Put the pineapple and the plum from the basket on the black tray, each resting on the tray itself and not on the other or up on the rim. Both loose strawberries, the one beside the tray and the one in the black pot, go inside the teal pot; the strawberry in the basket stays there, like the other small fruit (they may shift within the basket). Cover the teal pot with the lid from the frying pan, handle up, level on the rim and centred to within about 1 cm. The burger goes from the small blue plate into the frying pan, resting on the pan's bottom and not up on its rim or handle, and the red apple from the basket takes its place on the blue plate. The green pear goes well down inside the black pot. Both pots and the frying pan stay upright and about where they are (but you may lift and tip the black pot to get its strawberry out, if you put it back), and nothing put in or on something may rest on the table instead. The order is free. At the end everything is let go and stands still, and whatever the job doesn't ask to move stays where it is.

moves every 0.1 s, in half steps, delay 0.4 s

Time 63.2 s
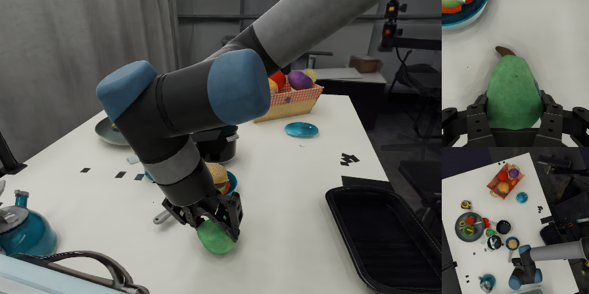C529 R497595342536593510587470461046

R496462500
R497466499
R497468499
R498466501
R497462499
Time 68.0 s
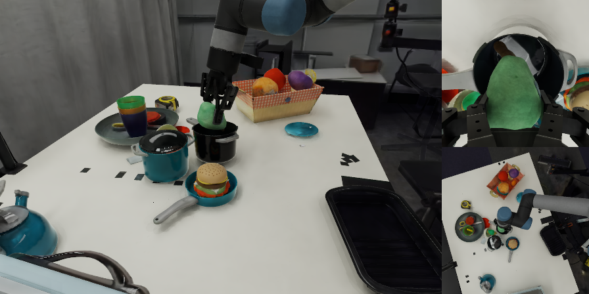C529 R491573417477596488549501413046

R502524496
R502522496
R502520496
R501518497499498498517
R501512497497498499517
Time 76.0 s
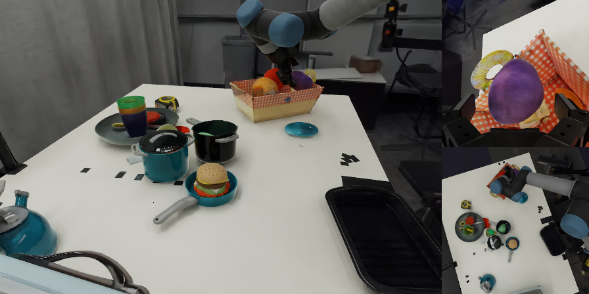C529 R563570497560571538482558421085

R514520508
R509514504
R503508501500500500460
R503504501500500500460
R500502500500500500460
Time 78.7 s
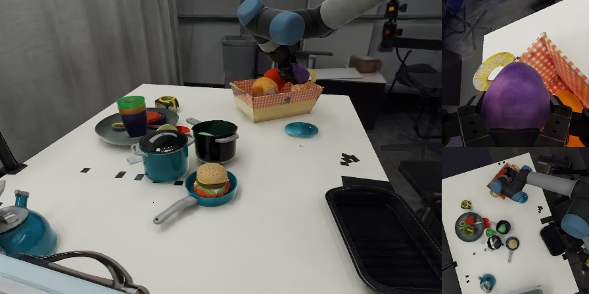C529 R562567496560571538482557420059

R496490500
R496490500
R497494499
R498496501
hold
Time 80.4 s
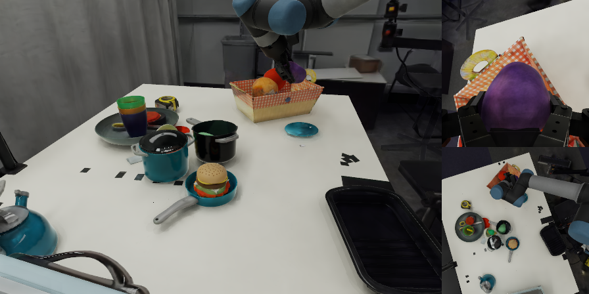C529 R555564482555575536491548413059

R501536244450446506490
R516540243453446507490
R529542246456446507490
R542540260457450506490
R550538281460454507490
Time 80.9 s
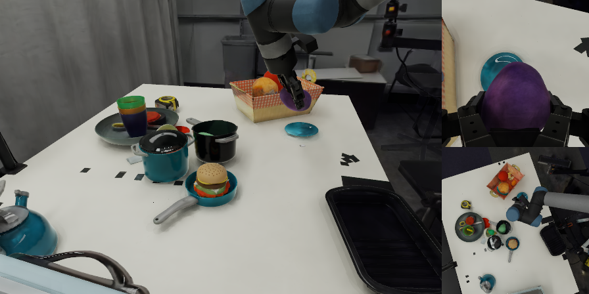C529 R549571433540588524524515404059

R554536308465460507490
R550532341472468507490
R541524381480476505490
R526516426488486503490
R513508467494492501490
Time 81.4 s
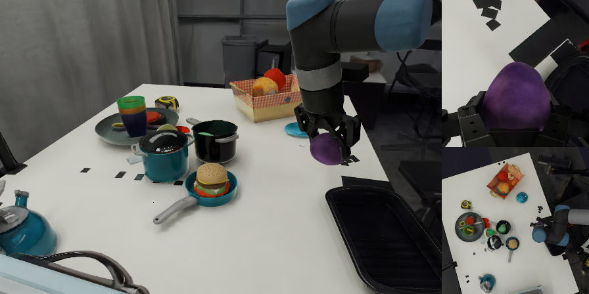C529 R557579379529595507560487421059

R504504491
hold
R502502496
R502502496
R502502496
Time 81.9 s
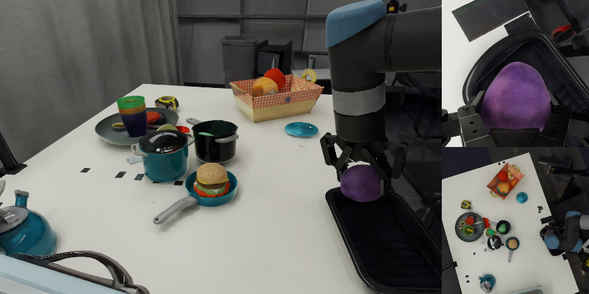C529 R563583359526597499571480432059

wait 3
R500512500
R500524500
R500534500
R500534500
R500526500
R500518500
R500514500
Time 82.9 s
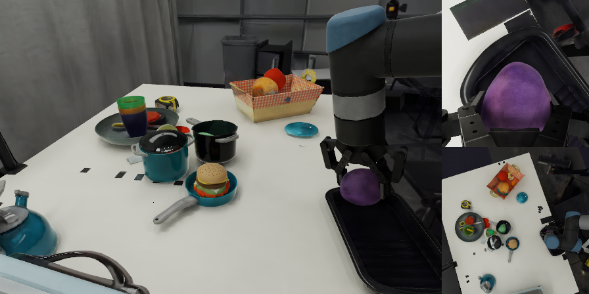C529 R564586359526597499571480433059

R500510500500500500522
R500506500500500500522
R500500500500500500522
R500500500499500498515
hold
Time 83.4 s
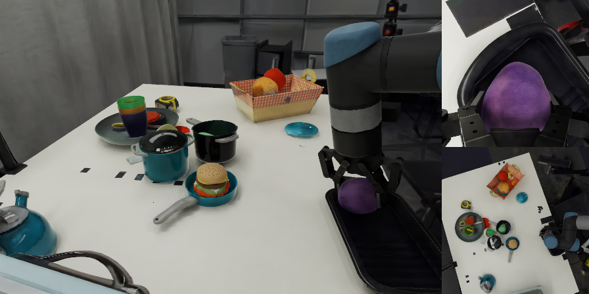C529 R563590359526597499571480433059

hold
hold
hold
hold
hold
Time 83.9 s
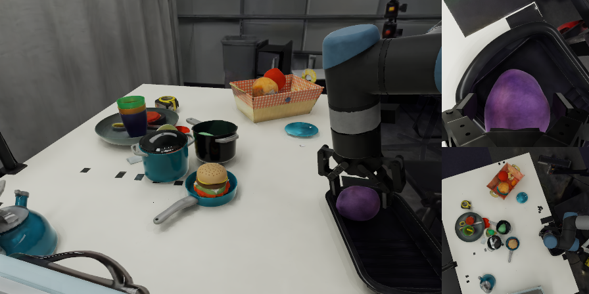C529 R564591359526596499571480433081

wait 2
R500488500
R500476500
R500466500
R498466501
R498466501
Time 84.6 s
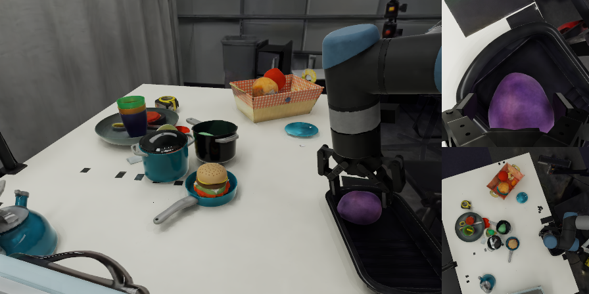C529 R564591359526596499571480433081

R498478501
R500476500
R500474500
R498464501
R498476501
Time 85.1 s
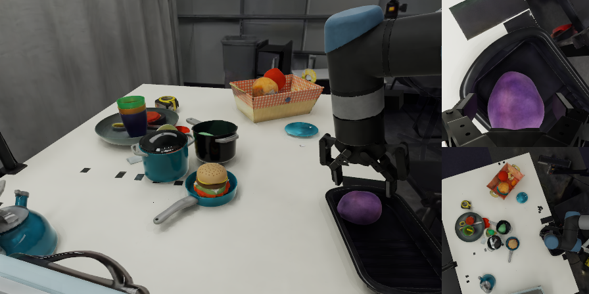C529 R564584359526596498571479433081

R498486501
hold
hold
hold
hold
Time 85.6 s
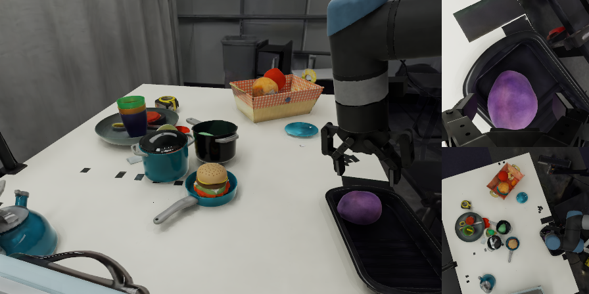C529 R564579359526596498571479433081

R490496515501500502500
R464488558505494504500
R429480623510488508500
R400472689514480512500
R387470743517476513500
R392470782522474510500
R432482693515482505500
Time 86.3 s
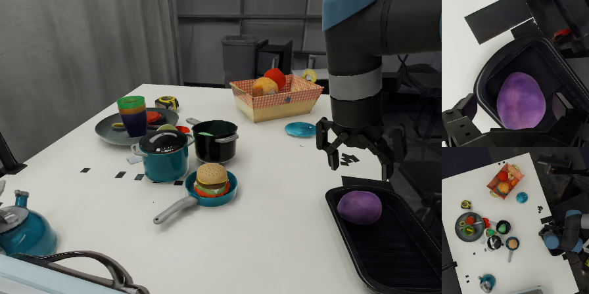C529 R560577365525597501573482434081

R446486704516482504500
R455488731520480502500
R463490705517484502500
R483494693517484497500
R495496698519484496500
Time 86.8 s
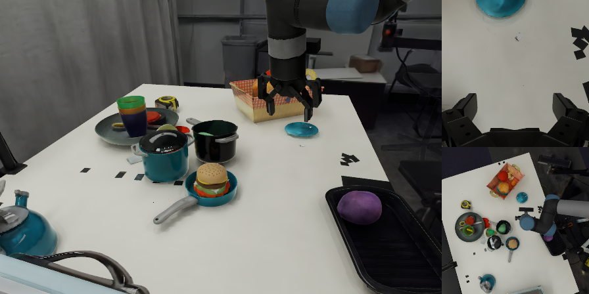C529 R538571413516597517584496446081

R501498746523482496500
R512504686518488494500
R512504616511492496500
R510506552505496497500
R506506515
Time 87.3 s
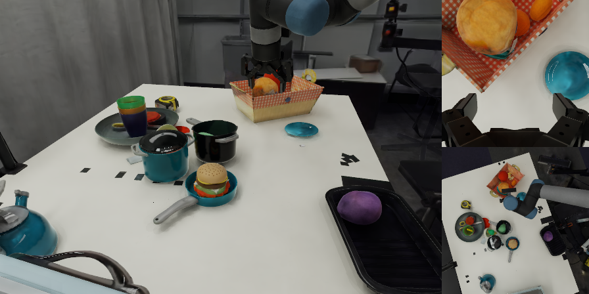C529 R532568462512593534591503458081

R504506502
R504506502
R504506502
R504506502
R503504501
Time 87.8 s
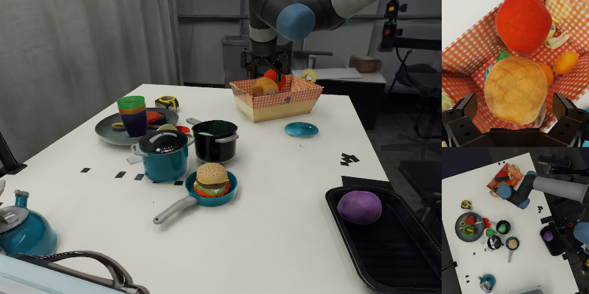C529 R533568482513590541593504463081

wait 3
R500512504
R503524510
R504532514
R504530514
R502522511
R503520510
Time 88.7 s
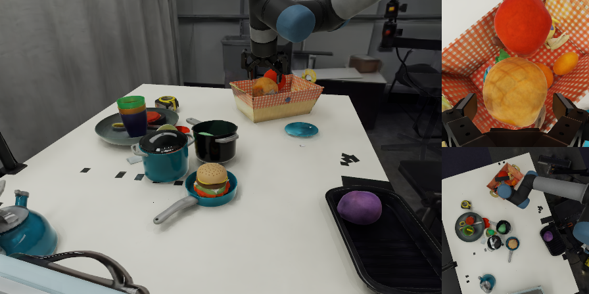C529 R533570482513591540593504463081

R503522512
R504528514
R503528517
R503520512
R501512509
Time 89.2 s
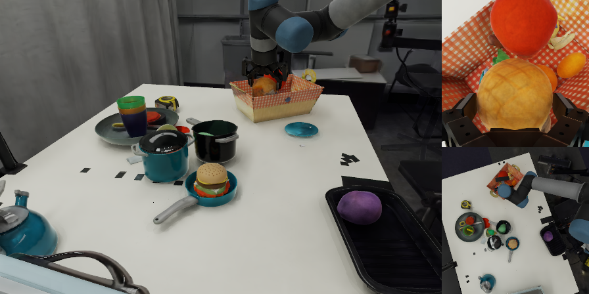C529 R534576485513591540593504463081

R500508504
R500506504500500500460
R499502503500500500460
R499498503500500500460
R500500500500500500460
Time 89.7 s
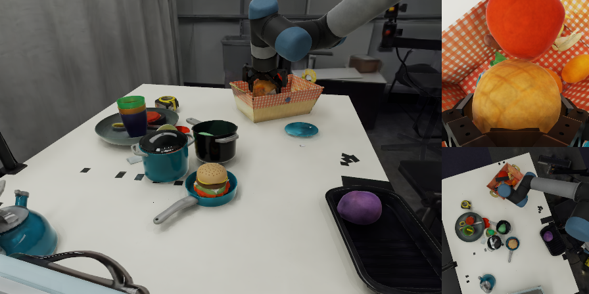C529 R535581487513591540593504463081

R498500501500500500460
R500500500500500500460
hold
hold
hold
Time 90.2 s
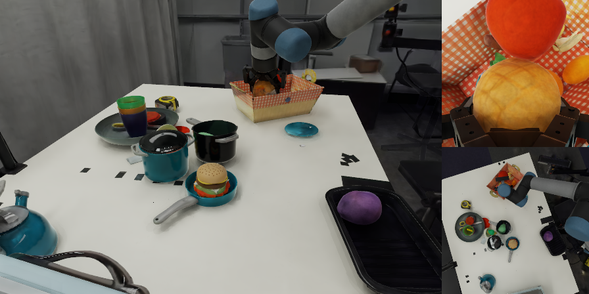C529 R535581487513591540593504463069

hold
R497488495
R494478490
R490470487
R489468485
R489466485
R489462485
R492464486
R492464486
R492472491
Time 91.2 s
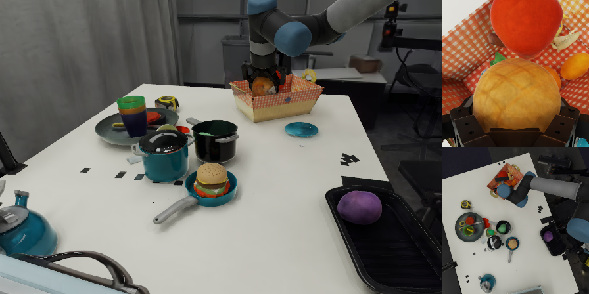C529 R534577485513591540593503463069

R491472489
R491470489
R490462487
R490462487
R490460487
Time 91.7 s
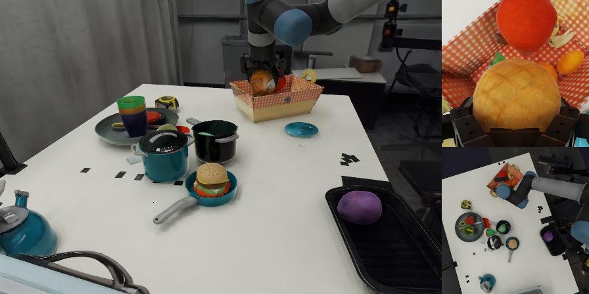C529 R532571483513591540593503463069

R488460488
R488460488
R488460488
R490468492
R490468492
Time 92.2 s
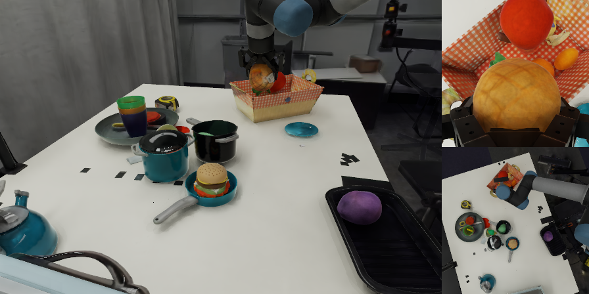C529 R531566480513591540593503463069

R489466490
R490458487
R488458488
R488460488
R488460488
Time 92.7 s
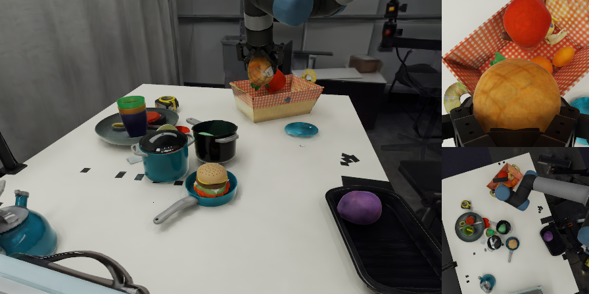C529 R529560477513591540593503463069

R488460488
R488458488
R490468492
R495478496
R497488499
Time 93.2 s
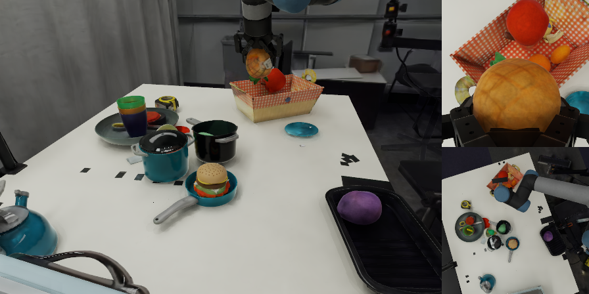C529 R527553474513591540593503463069

R497488499
R498490501
R498492501
R498496501
hold
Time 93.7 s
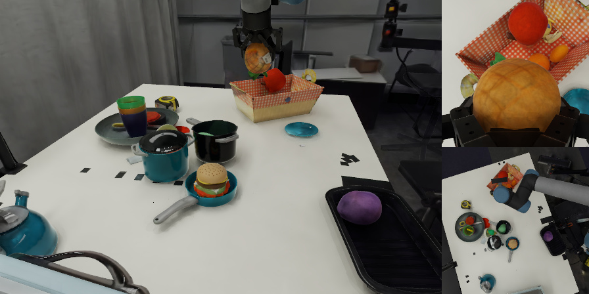C529 R526550473513591540593503463069

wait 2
R498500492
R489504469499502498490
R479512433496504498490
R469520395495508496490
R466528362494508494490
R466530332497510490490
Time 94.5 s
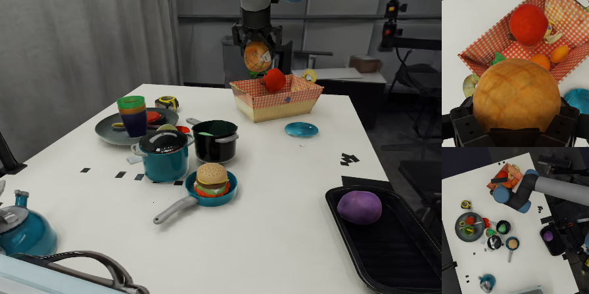C529 R526549472513591540593503463069

R474534306498512489490
R487534288500514488490
R501536277502512487490
R519534268504512484490
R539534266510510482490
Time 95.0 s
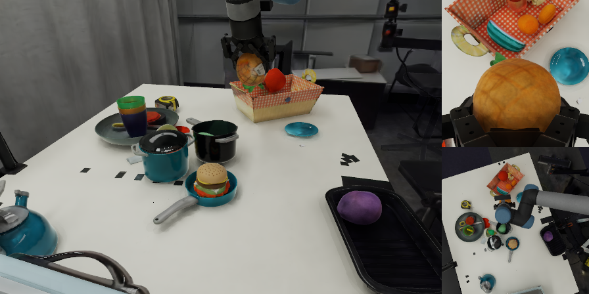C529 R519553445519591537590498457069

R560530270515510482490
R578528282519506484490
R595524298522506487490
R607522319525504488490
R615518340527502491490
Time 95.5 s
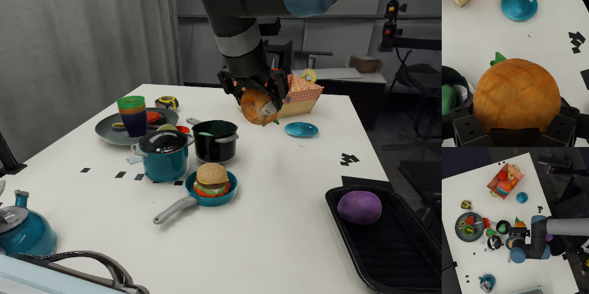C529 R521560394533586539585491448069

R620514360528498493490
R619512383527496495490
R614510405528494497490
R604508425525494499490
R592506444523494500490
